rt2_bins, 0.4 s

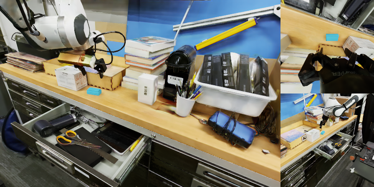R 675 177 433, 33 12 -94, -29 96 2, 88. Camera 175 -380 730, 76 45 -47, 52 -85 4

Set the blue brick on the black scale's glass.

0 127 125 111 129 127 129 1
